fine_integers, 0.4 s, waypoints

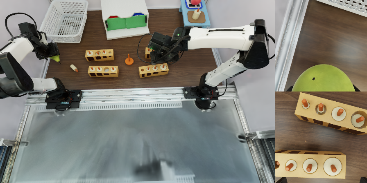R 158 -166 130, 40 6 -91, 16 -99 1, 89. L 252 477 88, 46 13 -88, 27 -96 0, 65. Camera -291 -23 746, 39 -1 -92, -3 -100 0
15828,-16569,12982,-30375,-2507,-6490,8940,25208,47709,8800,-29544,-4086,-7511,6480

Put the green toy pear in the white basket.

15836,-16580,12983,-30379,-2504,-6509,8940,36899,46914,18245,-29601,-2499,-8609,2408
